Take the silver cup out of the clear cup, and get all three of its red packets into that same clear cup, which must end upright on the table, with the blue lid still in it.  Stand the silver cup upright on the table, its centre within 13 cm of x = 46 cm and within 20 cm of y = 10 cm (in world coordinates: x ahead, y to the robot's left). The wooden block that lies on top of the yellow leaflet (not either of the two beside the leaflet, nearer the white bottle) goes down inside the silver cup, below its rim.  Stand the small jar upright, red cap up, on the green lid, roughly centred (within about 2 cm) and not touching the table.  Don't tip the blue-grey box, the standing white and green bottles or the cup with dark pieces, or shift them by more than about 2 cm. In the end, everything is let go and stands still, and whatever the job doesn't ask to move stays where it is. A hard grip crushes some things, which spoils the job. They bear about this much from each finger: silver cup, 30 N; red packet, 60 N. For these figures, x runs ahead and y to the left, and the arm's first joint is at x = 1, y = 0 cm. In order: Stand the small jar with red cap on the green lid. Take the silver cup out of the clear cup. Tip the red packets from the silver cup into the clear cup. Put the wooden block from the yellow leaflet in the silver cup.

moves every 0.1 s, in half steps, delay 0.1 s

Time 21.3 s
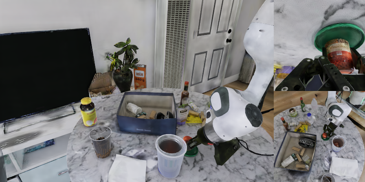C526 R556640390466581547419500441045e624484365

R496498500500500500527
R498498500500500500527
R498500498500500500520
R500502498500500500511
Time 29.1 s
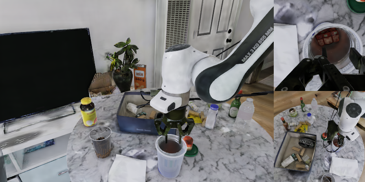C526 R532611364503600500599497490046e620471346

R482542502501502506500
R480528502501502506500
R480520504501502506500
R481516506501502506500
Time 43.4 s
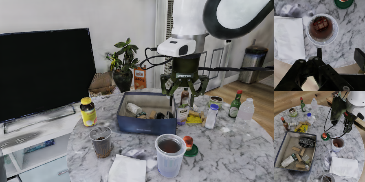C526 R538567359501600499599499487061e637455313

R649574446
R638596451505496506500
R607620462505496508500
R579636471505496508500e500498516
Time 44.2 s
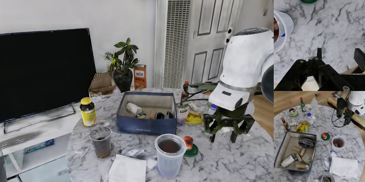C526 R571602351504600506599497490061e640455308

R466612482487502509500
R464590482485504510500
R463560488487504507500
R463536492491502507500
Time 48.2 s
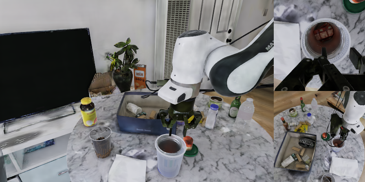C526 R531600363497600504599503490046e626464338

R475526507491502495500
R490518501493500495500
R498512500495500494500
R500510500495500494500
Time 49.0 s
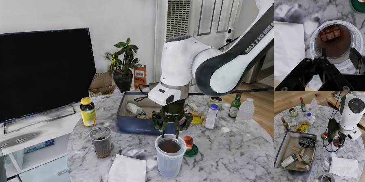C526 R528603364500600500599500489046e622469344

hold
hold
hold
R502496500
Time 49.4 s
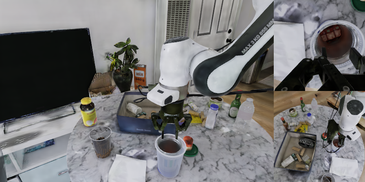C526 R528604364500600499599500489046e622469345

R502496500
R502496500
R502496500
R502496500
R502496500
R502496500
R502496500
R502496500
R502498500
hold
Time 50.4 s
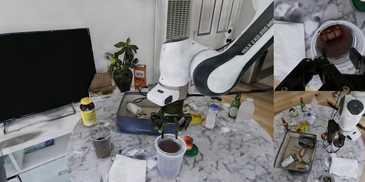C526 R528603364500600500599500490046e622469345

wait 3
R504518498
R504536498
R504550498
R500560498
R492558499
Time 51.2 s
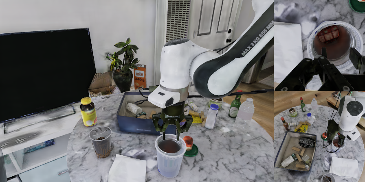C526 R530607364503600499599497490046e621470346

R488556499501502506500
R486544500501504506500
R484534500501504506500
R484524500501504506515
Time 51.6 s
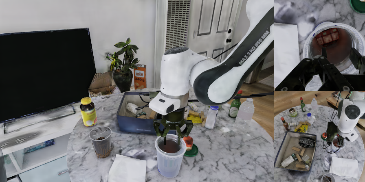C526 R531612364503600499600497491046e619472347

R482520500503504506515
R482518500503504506512
R482516500503504506500
R482516502501504506500
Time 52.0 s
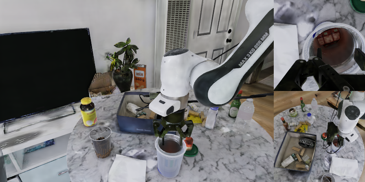C526 R530612363503600499600497491061e619473348

R482516502501504506500
R486516501
R490512501
R492506501
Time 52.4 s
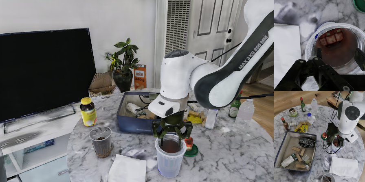C526 R529614363501600500599499489061e618474349

R494502501
R498498502
hold
hold
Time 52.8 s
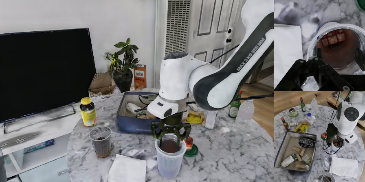C526 R528614364500600499599500489061e618475349

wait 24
R500506500
R500506500
R500506500
R498504500
R498504500
R498504500
R498504500
R498504500
R498540500
R498542500
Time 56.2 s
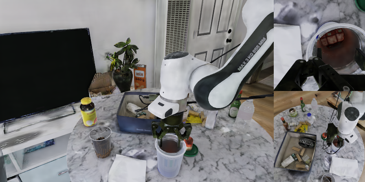C526 R529615364501600500599499489061e618474349

R496542498
R496538498
R496538498
R496538498
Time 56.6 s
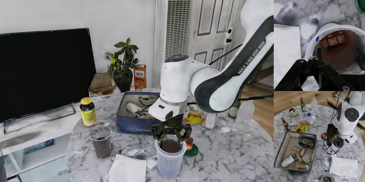C526 R529616364500600501600500491061e617475350

R496540498
R498542496
R498544496
R498546496
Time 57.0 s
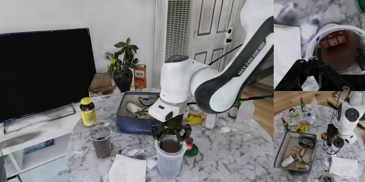C526 R529617364500600501600500491061e617475350

R498548496
R498548496
R498548496
R500550496
R500550496
R500550496
R500550496496504500500
R500550496496504500500
R500500500500500500500
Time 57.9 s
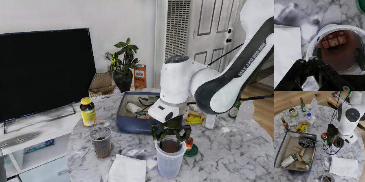C526 R528617364500600502600500491061e616475349

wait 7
R500486500
R500472500
R500466500
R502462498
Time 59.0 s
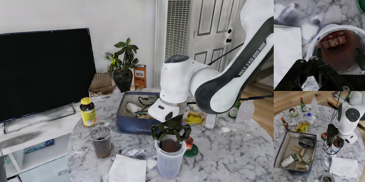C526 R528616364499600502600501491061e617475349

R504468498
R506476497
R506484497
R506486497
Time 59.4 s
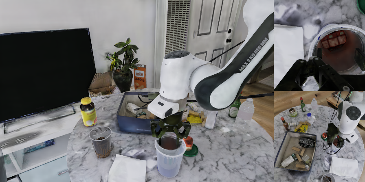C526 R528613364499600502600501491061e618473348

R504488498
R504492498
R502496498
hold
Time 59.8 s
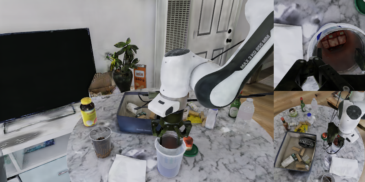C526 R528612364500600502600500491061e618473347

hold
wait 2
R498476500
R498450500
R500418500
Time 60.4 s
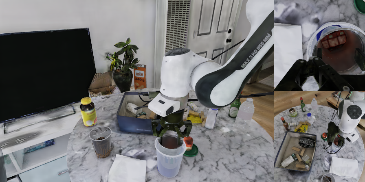C526 R528610364500600501600500491061e620471346

R502398502
R506382501
R508376499
R522368496
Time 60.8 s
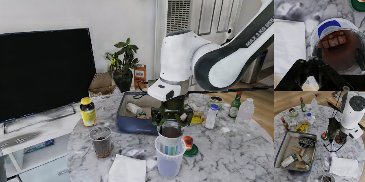C526 R528597363500600500600500491061e624466340

R533360492
R565370483
R594380476
R625430466506502499500
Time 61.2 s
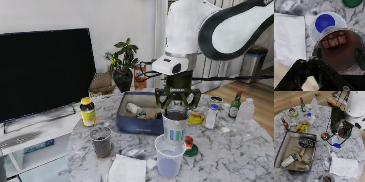C526 R532577360500600498600500491061e632458325

R647472462508502499500
R647534466510502501500
R640578471510502501500
R608618478508502503500
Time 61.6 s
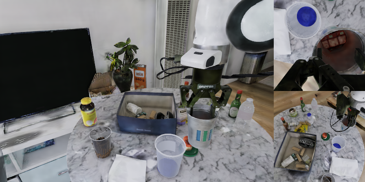C526 R551575352502600497600498490061e641454303

R581642485507502505500
R547654491505500506500
R521662490501500506500
R497650492499502506500
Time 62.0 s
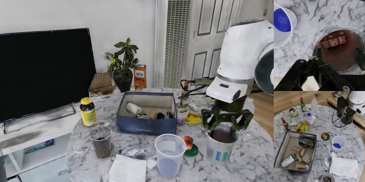C526 R568595350503600502599497490061e642454301

R476640486493504509500
R460612482487504511500
R456590483485506514500
R454562487489506511500e459542607
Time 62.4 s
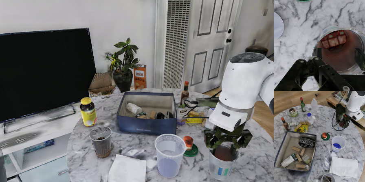C526 R572614350504600504600496491061e635457323

R455540489493504509500e465532566
R455520491497504508500
R459508492499502508500
R465506494499502508500
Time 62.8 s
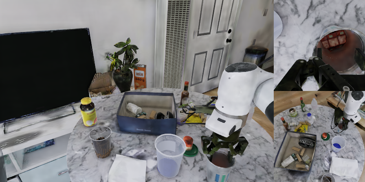C526 R570619350503600500599497490061e631460334

R469508495499502508500
R470508497499502506500
R475508497
R482506498
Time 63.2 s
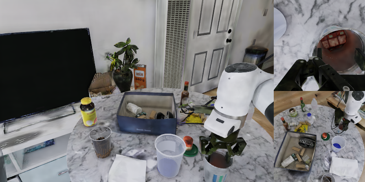C526 R567619349501600501599499490061e630461334

R490504497
R498504496
R502504496
R504504496
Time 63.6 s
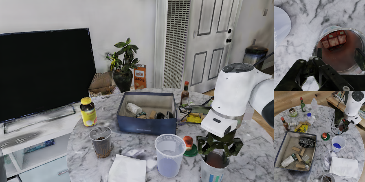C526 R566620349500600500599500489061e630461335

R506504495
R506504495500500500489
R506504495500500500489
R506504495500500500492
hold
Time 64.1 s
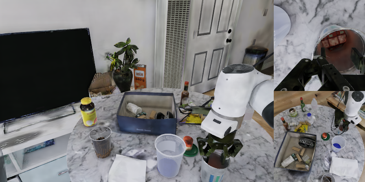C526 R566620349500600500599500489050e629462336

R502496502
R500500500500500500500
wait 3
R500466498506500499500
R500432498510500499500
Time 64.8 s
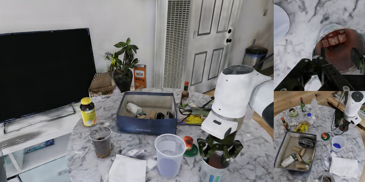C526 R566621348500600499599500489050e629462336

R501418490530500497500
R513414489551496490500
R524448477575498486538
R523478469589502486538
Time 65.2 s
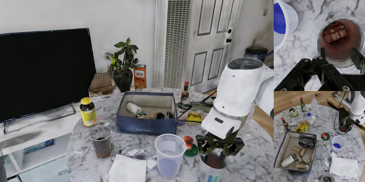C526 R563612344500599514600501490053e631458326

R515512470597504488534
R503538470606504491526e373566556
R482554468612502494517e309616575
R463568460612500498509e257668562
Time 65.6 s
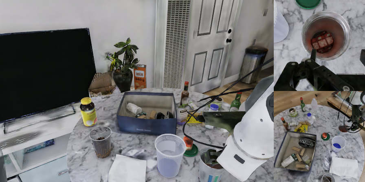C526 R570613340509584554599496490088e623462322

R457578452606500499500e235708526
R462588450600502497500e238738478
R473586459582504493500e286722453
R485574471561506491500
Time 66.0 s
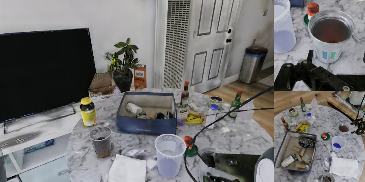C526 R565619334506554584600501492088e599478324

R489548493538508494500
R489516509522508496500
R488494515512508499500
R490480515508506499500
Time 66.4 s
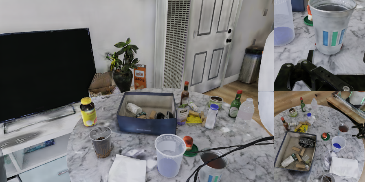C526 R565630330509537593600500491088e583498317

R495478511506504499500
R499480508506502497500
R502484504
R502488502
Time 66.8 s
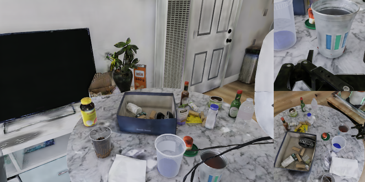C526 R563628332509534594599501490088e582499317

R504492498
R504494498
R504496498
R504498500
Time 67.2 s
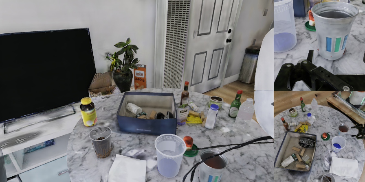C526 R563627331510534594599501490088e582499318

hold
hold
hold
hold
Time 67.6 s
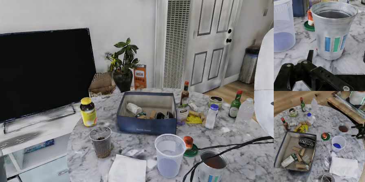C526 R564627332511534594599500489088e582499319

R501518524
R499538548
R501552568
R500564576
R502560572
R501550566
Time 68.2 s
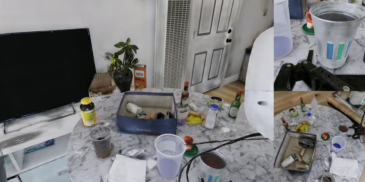C526 R565630341512532594599499488088e582501321

R500536556494496503500
R499528548494496503500
R500522540494494503500
R502518536494494503500
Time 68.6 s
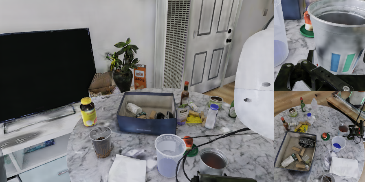C526 R565634351513532594599500486088e583502326

R501516526496494502500
R498512520496494502500
R497512512494494503500
R495512507494494503500
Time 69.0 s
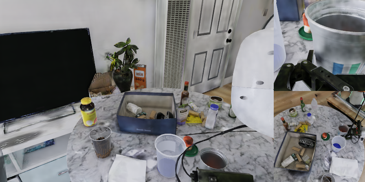C526 R566635354513532594599500486088e583502328

R494510505494494503500
R494510505494492503500
R494510505494492503500
R496510504496494500500
R498506504
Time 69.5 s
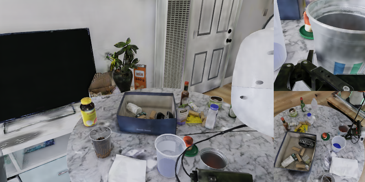C526 R566635354512533594599500487088e583502328

R498502502
hold
hold
hold
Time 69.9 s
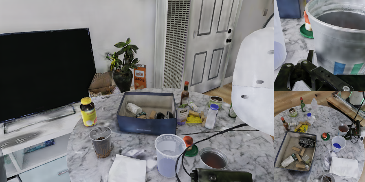C526 R566636355511534593599500489088e583502328

hold
hold
hold
R500500500500500500488
R500500500500500500488
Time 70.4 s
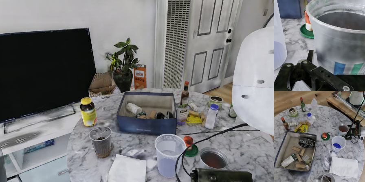C526 R565636355511534593599500489085e583502328

R500500500500500500491
hold
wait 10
R503470506501500494500
R507440509503502488500
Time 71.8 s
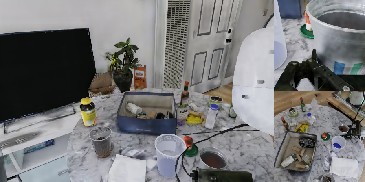C526 R565636355510534594599499489077e584500328

R519408528507506467500
R533384545511512449500
R547374567515516430500
R557376582515518418500
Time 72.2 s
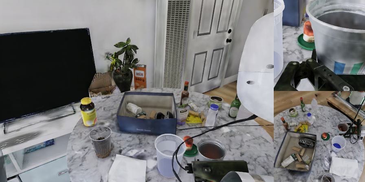C526 R567625359517529594598482488077e586495328

R552394577511516414500
R543410564505516415500
R518428532496510422500
R493440507490506427500e503492492
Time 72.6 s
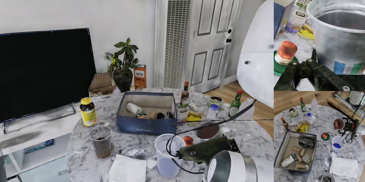C526 R573608371532513594578441481077e590490329

R472448487484502429500e500494484
R461450476482500429500
R459452472481500432500
R461454472481500434500
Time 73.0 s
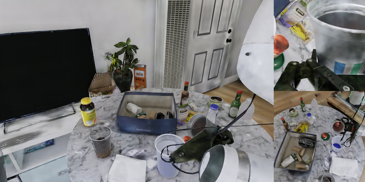C526 R568603371533511594557419489077e591488328

R466460480481500438500
R470464485483502439500
R475468491484502443500
R477472492484502445500
